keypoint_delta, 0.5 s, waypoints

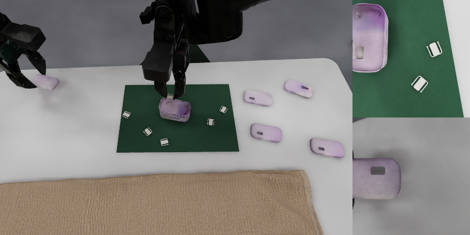R -436 523 412, 0 100 0, -26 0 -97, 47. L -20 490 332, -3 99 -13, -98 0 20, 19. Camera 559, 0 88 47, 100 1 0

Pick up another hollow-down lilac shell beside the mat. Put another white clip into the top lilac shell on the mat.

R500500500498500494502500507 L499505487505501500495501501
